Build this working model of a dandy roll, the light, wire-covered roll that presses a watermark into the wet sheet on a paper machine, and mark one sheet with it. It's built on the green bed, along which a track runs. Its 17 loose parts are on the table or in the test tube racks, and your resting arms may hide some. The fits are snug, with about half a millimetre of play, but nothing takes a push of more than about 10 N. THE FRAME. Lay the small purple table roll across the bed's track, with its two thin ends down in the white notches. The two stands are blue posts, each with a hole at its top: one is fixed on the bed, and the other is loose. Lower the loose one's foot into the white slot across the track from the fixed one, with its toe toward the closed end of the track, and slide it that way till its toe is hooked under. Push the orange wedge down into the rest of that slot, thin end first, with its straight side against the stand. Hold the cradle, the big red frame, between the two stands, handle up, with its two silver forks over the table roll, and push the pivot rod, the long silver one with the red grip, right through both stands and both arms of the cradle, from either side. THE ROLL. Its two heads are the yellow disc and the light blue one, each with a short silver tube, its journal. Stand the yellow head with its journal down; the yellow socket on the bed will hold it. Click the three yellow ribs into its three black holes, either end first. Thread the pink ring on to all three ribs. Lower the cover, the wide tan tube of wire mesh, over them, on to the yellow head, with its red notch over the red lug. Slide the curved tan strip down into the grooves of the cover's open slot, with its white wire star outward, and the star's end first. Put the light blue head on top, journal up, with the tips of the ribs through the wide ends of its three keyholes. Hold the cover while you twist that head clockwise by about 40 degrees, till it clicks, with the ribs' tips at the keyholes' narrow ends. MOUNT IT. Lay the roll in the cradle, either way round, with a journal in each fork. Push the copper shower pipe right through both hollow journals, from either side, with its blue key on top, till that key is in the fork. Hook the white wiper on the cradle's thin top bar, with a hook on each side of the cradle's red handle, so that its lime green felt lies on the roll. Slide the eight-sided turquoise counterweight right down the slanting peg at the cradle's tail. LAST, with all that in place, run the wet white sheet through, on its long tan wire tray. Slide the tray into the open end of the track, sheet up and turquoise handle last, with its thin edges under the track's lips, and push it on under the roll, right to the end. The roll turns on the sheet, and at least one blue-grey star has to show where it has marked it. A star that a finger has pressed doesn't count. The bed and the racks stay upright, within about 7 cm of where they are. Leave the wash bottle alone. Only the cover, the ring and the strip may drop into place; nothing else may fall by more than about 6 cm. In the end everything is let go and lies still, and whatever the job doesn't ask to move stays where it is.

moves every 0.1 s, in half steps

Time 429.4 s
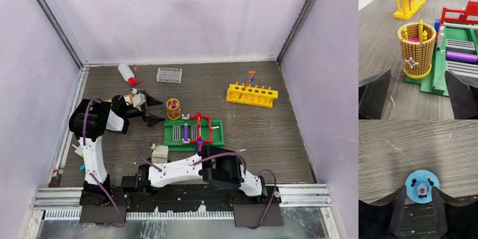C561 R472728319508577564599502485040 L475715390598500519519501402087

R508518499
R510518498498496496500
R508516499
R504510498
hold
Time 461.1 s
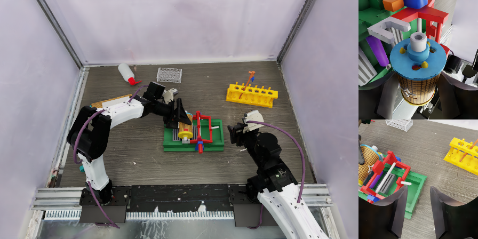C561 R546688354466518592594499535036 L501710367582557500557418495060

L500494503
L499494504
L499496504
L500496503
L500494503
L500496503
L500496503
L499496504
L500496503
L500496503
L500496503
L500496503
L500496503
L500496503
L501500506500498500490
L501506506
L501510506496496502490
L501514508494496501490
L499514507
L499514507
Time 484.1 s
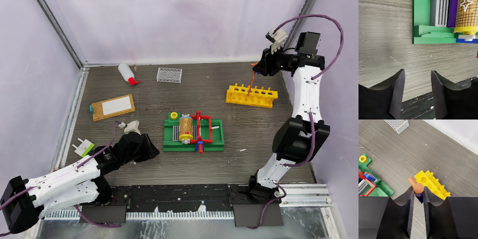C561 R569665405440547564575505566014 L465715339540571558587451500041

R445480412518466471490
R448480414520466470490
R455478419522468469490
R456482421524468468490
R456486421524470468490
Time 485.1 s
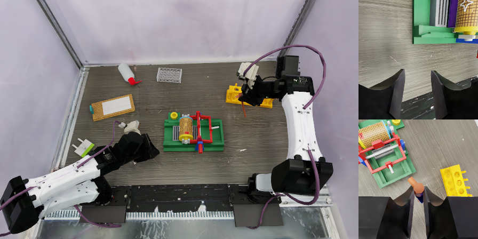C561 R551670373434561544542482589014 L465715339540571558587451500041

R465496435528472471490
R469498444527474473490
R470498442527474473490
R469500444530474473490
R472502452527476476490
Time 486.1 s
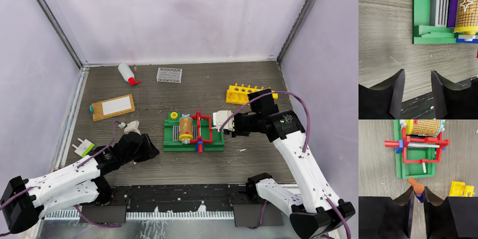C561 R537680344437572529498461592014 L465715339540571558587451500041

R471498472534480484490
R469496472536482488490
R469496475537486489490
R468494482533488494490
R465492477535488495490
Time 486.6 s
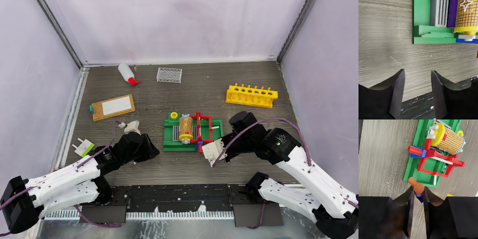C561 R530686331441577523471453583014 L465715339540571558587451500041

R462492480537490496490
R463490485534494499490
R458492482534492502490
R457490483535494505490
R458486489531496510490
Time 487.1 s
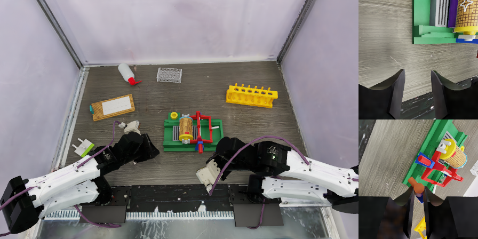C561 R525692321446581523450447568014 L465715339540571558587451500041

R451490478531492510490
R446492477531494512490
R448488481528494513490
R442496473528490513490
R439496474529490515490
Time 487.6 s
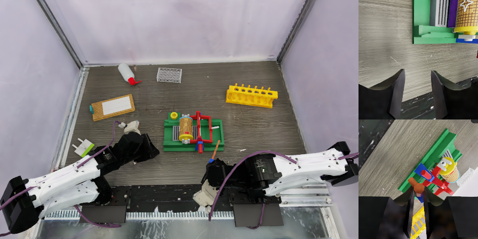C561 R520698313448581526436442551014 L465715339540571558587451500041

R444492477525492517490
R438496468525488520490
R432498466525486520490
R439494471522490520490
R434500464522484520490
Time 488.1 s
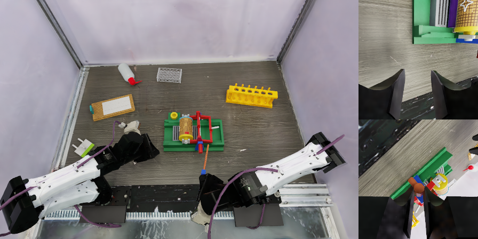C561 R514705305448580529426441531014 L465715339540571558587451500041

R430504466525482523490
R439498471521484522490
R433508471524480522490
R431506477522480523490
R431508475520480524490
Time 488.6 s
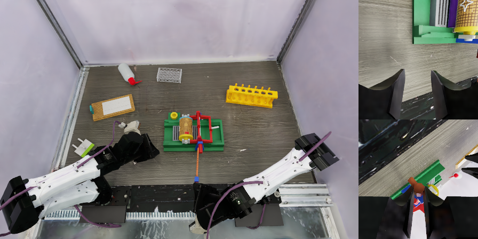C561 R508714301446578532421440511014 L465715339540571558587451500041

R437506485515482523490
R441496493510488526490
R446492500509490528490
R449490502507494526490
R453482503505496525490
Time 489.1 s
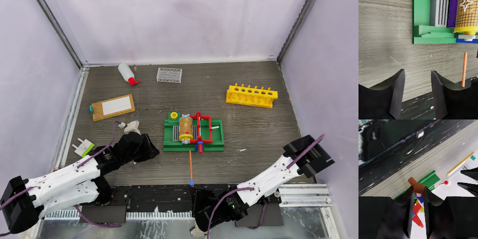C561 R505722300442575531421439499014 L465715339540571558587451500041

R458474507502500523490
R461470510501502524490
R466472514501502521490
R467476515499502520490
R469476513499500520490
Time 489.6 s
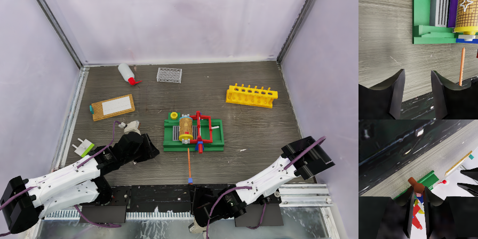C561 R503723303441574533421438497014 L465715339540571558587451500041

R467472506496500520490
R469468500496500520490
R468464495496500520490
R468464495496502520490
R470464496496502520490
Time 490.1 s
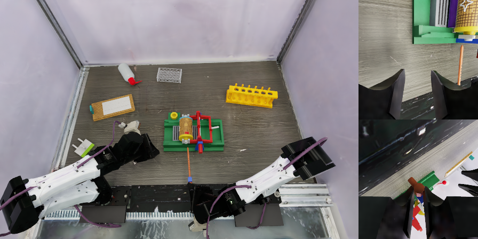C561 R503724304441574532421438496014 L466715339540571558587451500041

R470464496496502520490
R473466496496502520490
R477470497497502516490
R483478499500504510490
R489486501501504506490
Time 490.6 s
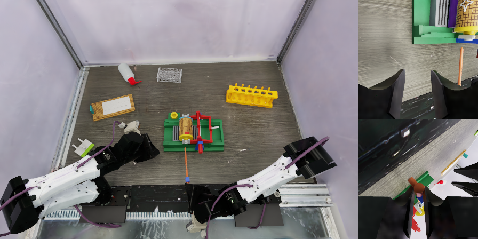C561 R500720303435570531426432498014 L466715339540571558587451500041

R493490502
R497496503
hold
hold
hold
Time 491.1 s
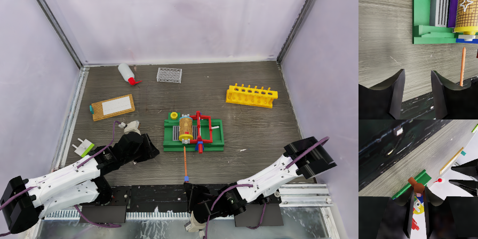C561 R499719304434568532427431498014 L466715339540571558587451500041

hold
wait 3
R502502504501502498490
R501502508503504500490
R501502514504506498490
R500502516506508499490
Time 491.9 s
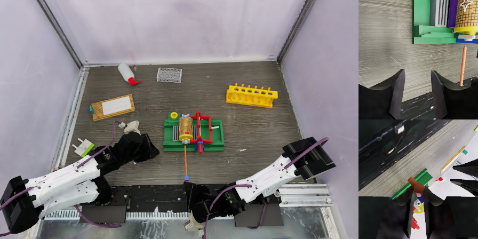C561 R499720305436569534427432499014 L466715339540571558587451500041

R500500513503506500490
R499500507
R497498503
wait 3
R499498504
R500500510501500498490
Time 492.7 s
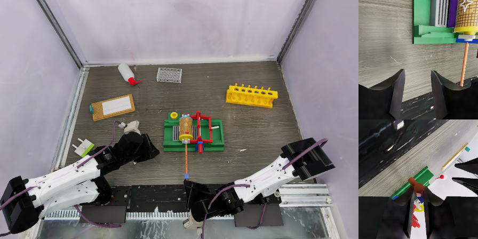C561 R499720307437569536426433500014 L466715339540571558587451500041

R499500514
R500502513
R500502510503496497490
R502504510502496494490
R503504505502496494490
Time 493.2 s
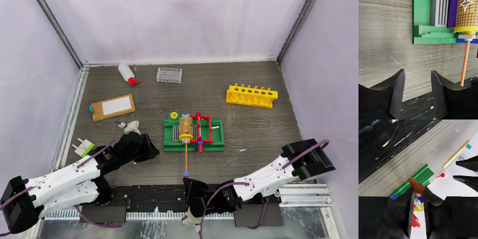C561 R499720309438569537426433500014 L466715339540571558587451500041

R503504503502496494490
R504504501
R504504501
R504504501
R504504501
R503504500
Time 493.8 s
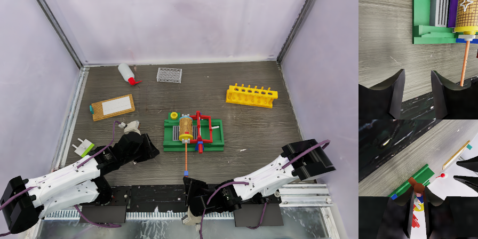C561 R499720310438569537425433500014 L466715339540571558587451500041

R503502500
hold
R502500504499500502490
R504498508499502504490
R504496514497504507490
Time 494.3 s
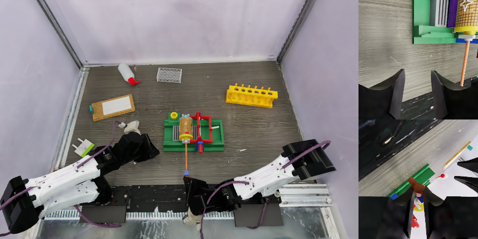C561 R499720310439570537425434499014 L466715339540571558587451500041

R506496518498504509490
R508500522499504507490
R508504525
R508506525
R508506519
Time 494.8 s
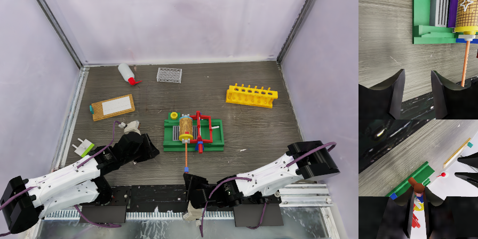C561 R499719313437569537426432501014 L466715339540571558587451500041

R506506518
R508506519
R507506523
R506504518
R506504518
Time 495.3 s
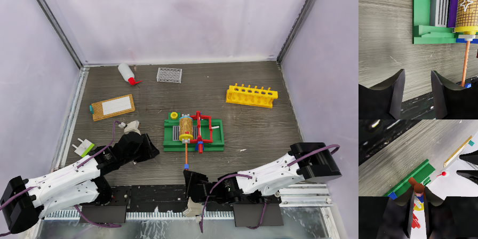C561 R499719316438569537426432501014 L466715339540571558587451500041

R506506518
R505506522
R506506518
R505506517
R505506517
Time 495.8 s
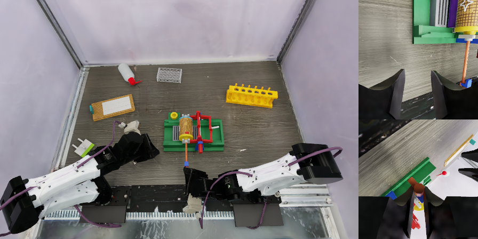C561 R499719319438569537426433501014 L466715339540571558587451500041

R505506519
R505506517
R503506515
R505508517
R503508518
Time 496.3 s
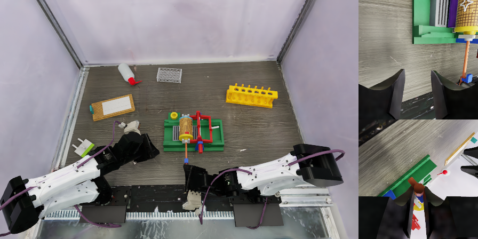C561 R499719323438569538426433501014 L466715339540571558587451500041

R504508514
R503508513500500500490
R501508514
R502508517
R501508514
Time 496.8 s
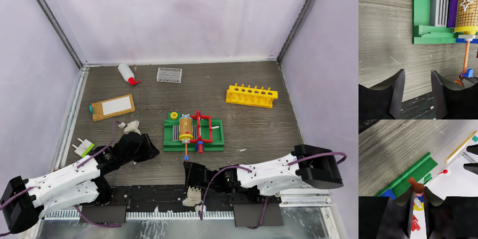C561 R500719326438569538426433501014 L466715339540571558587451500041

R500506513
R499506514
R499506517
R499506514
R497504513
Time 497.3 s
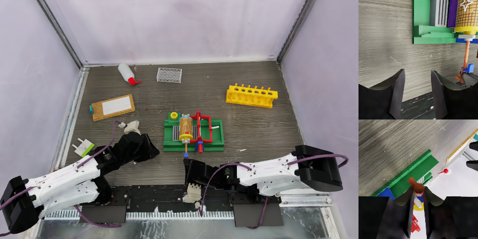C561 R500719329438569538426433501014 L466715339540571558587451500041

R496504515
R496502517499500504490
R496502515
R496502515
R496502515
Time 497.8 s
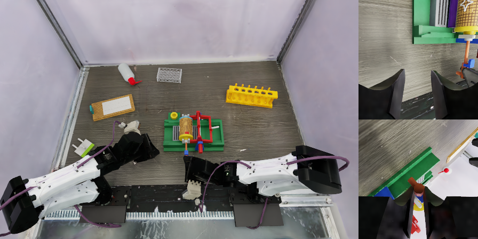C561 R500719332438569537426433501014 L466715339540571558587451500041

R495502516
R494502513
R494500513
R493500515
R493500518
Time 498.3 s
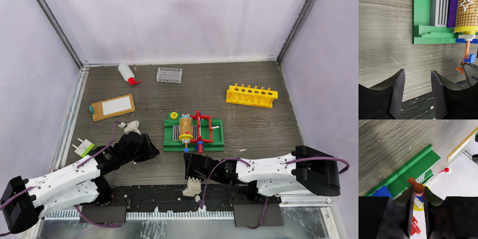C561 R500719334438569538426433501014 L466715339540571558587451500041

R493500515
R493498515
R493498515499500504490
R493498518
R493498515
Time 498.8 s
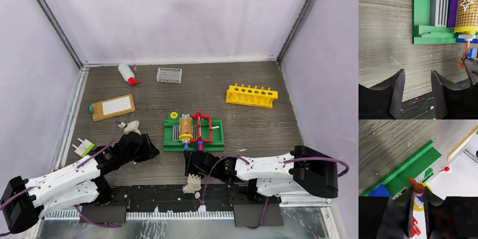C561 R500719337438569538426433500014 L466715339540571558587451500041

R493498515
R493498515
R493498518
R493498515
R492498517
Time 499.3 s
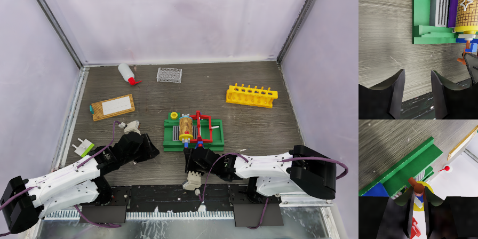C561 R500719340438569538426433500014 L466715339540571558587451500041

R492498517
R492496519
R493496515
R493498515
R493498518
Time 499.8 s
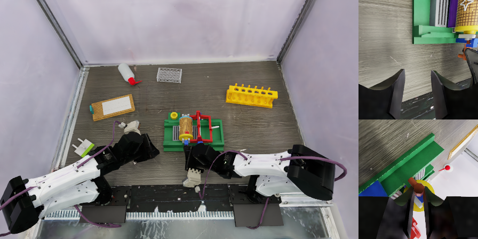C561 R500719343438569537426433500014 L466715339540571558587451500041

R492498522
R492496517
R494498511
R496500505
R495500503
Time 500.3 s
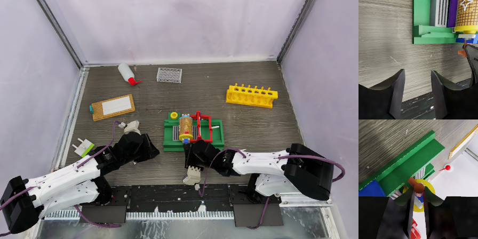C561 R500719345438569537426433500014 L466715339540571558587451500041

R495500503
R495500503
R495500503
R496500502
R497500503
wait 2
R499500502499500502490
R500502500
R500502500500500500514
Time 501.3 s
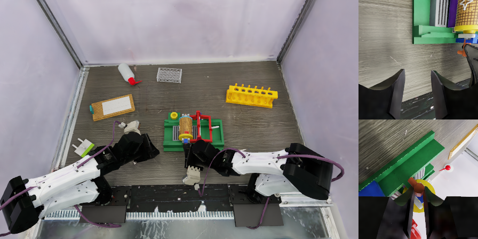C561 R499719345437569537426432500014 L466715339540571558587451500041

R500502500500500500511
R500502500500500500510
hold
R501502496
R501502496
R501502496
R501502496
R501502496
R503502497
R503502497
R503502497
hold
R504502498
R504502498
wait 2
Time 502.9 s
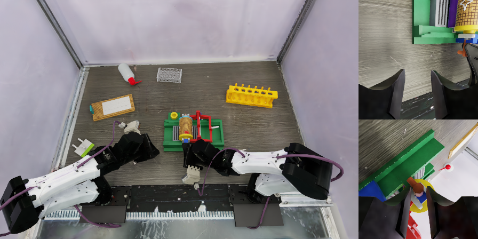C561 R499719345437568537427432501024 L466715339540571558587451500041

hold
hold
hold
hold
R513490493499504504500 L469500503498488506489
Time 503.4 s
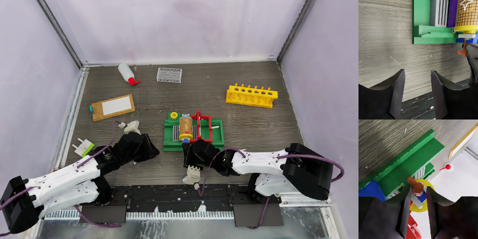C561 R499719345437568537427432501024 L465715339540571558587451500040

R524476486497506510500 L438498506496476512489
R527474483497508510500 L432498507494474513492
R519456487496512512500 L414496510493468518500
R512448492494514508500 L406498508492464519500
R508456493492512504500 L412502506492468519500
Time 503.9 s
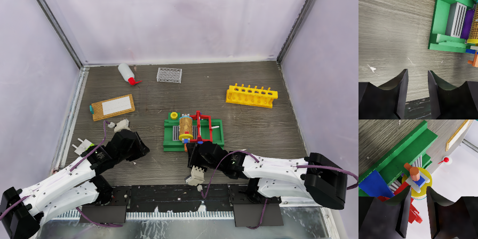C561 R504713343435564540432427505024 L454714341526574561589456515031

R503446497492522509500 L407502504492466522500
R500446497494530513500 L403502502491466524500
R498460496494530513500 L413502502491468521500
R505466497496534515516 L405502503492468522500
R513470497498540519516 L403502502491468524500
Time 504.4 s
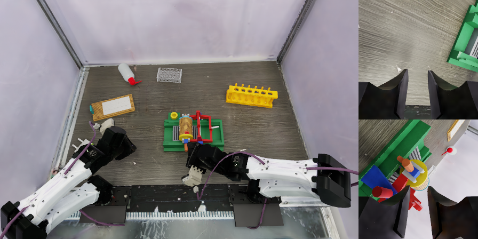C561 R505708340437563546436425516033 L439714343507579561587465535031

R511470496498536519512 L409502501492472522500
R515472494498540522500 L408500500491472524500
R523480493498542522500 L405500500491472524500
R523484493499540520500 L415498500491476524500
R530490488499540520500 L409500501491474524500
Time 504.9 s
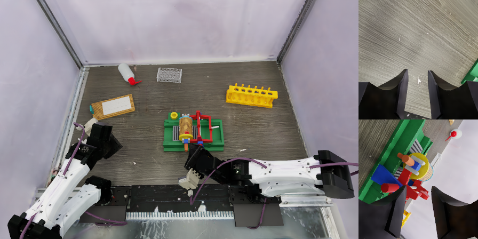C561 R507705337441558557448419528040 L423714345487580558580474554031

R541498484498544519500 L409502501490474525500
R541504484497540516500 L415502500490476522500
R559510475497542516500 L409502501490474525500
R572514471497544516500 L408500505491474524500
R574512470499542514500 L413500509492476522500
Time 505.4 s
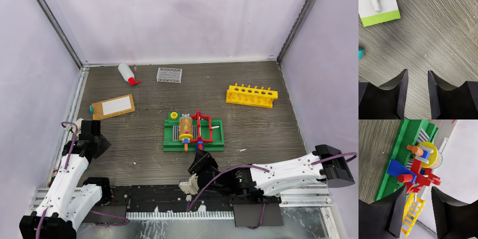C561 R514706330446554565462416538040 L408716345469582548571487569031

R582510469501538511500 L413500515495476522500
R588508471502534507500 L417498520497478523500
R589504469503530505500 L418496521498478522500
R574494482505526507500 L432494517501482518500
R550484499507522508500 L441494516502486517500
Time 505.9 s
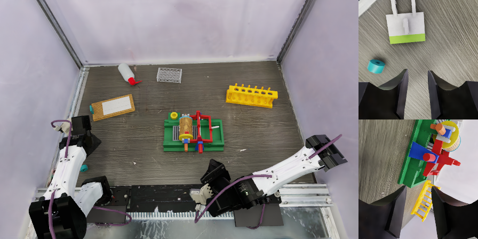C561 R527711322454556569467417545040 L395718346456581539561495579031

R525478510508518509500 L448496517501488514500
R510476510509512508500 L449500515499488514500
R499474507508508506500 L454504512497488513500
R498474506509504505500 L463498511500492513500
R495474503509504505500 L468496510501494511500
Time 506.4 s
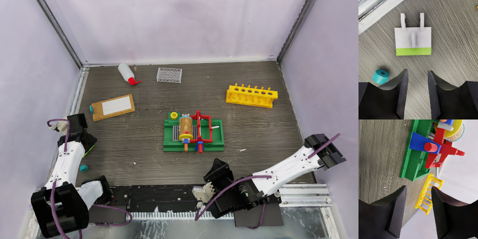C561 R530710322457554572472416546040 L389719348450579536556498583031

R495478503507502503500 L470498509502494510500
R496486502506502502500 L472504506501494508500
R499494502 L472508506498494509500
L475510503497494507500
L477512500497496507500
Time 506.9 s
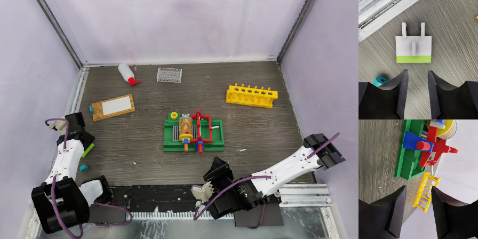C561 R529708323457551575474414544040 L386720350448578535555499584031

L483508496498496506500
L485504496498498506500
L491506492496498505500
L492508491496498505500
L492508491495496503500
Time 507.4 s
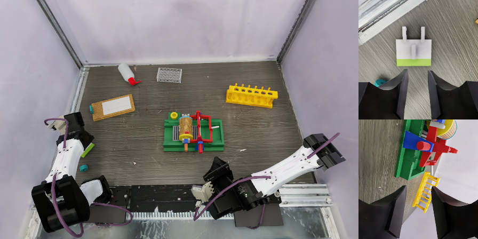C561 R529708323457551575474414544040 L384720351447577536555498584031

L493508489495496503500
L495508491
L498506493
L499504494
L500502497
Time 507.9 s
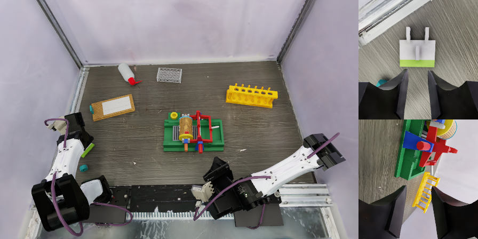C561 R529708323457551575474414544040 L384720350445577534553501585031

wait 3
L493514502
L485528506
L478538511
L479538516
L487520523507504501500
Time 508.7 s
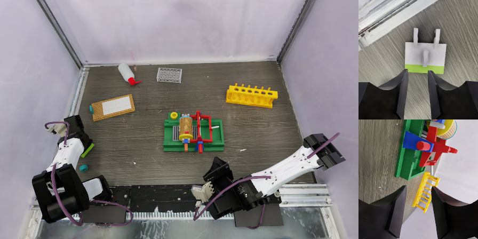C561 R529708323457551575474414544040 L380727348444578528550505586031

L490516528510506500500
L492512529511506499500
L491516526510506498500
L497512523507506498500
L500508523507508498500
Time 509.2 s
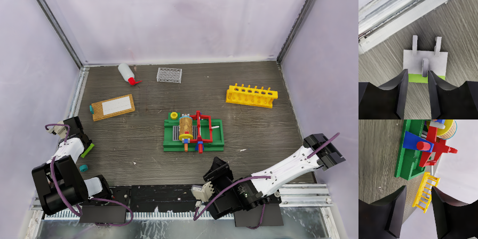C561 R529708323457551575474414544040 L378730350443577530550504586031

L500508523507508498500
L498512522507506498500
L498514519505506497500
L498512519505506497500
L501504518505506497500
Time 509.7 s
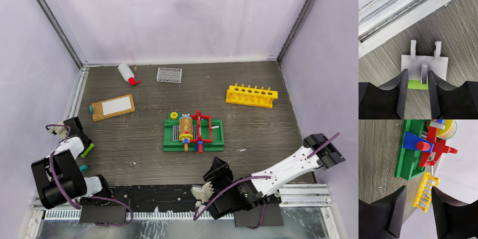C561 R529708323457551574474414544040 L376733351443577530550504586031

L503500518507506498500
L506498515505506497500
L507498513505506497500
L508500512505506497500
L508500512505506497500
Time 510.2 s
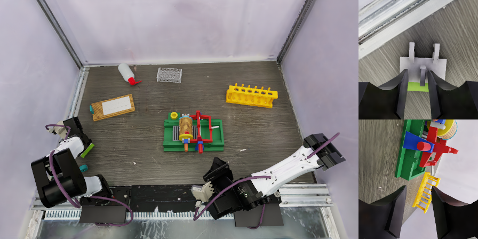C561 R529708323457551574474414544040 L376733352443576531551503586031

L507500511504506495500
L504498508
L503498505
L500498503
L497496503
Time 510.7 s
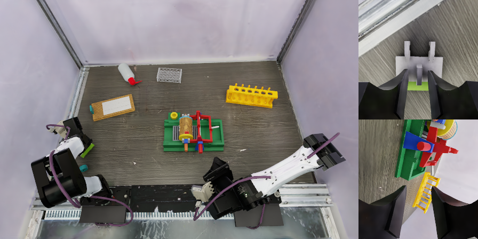C561 R529708323457551574474414544040 L377734353446577533553501585031

L497496503
L496496502
L496496502
L497496500
L499496502
L499496502
L499496502
L499496502
L499496502
L499496502
L499496502
L499496502
hold
L499498502500500503469
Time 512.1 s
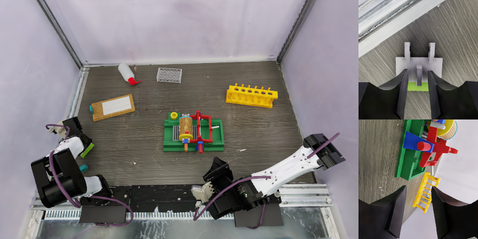C561 R529708323457551574474414544040 L377733353446577534553500585026

L500500500500500503469
L500500500499498502480
L498500499500498500493
L498500499500498500493
L498500499500498500493
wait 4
L500476500508502506493
